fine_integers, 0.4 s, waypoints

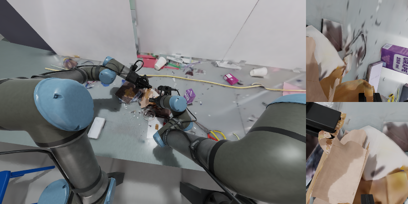R 561 46 58, 48 43 -76, 22 -90 -37, 0. L 627 84 113, -6 -83 -56, 19 -56 81, 10. Camera 150 0 764, 49 6 -87, 13 -99 0
56079,4620,5805,-26002,-1606,-7517,0,62663,8426,11337,21612,1712,-1694,998

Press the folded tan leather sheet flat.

56039,5494,5787,-26012,-1601,-7494,0,62600,9471,9148,21627,1718,-1716,296
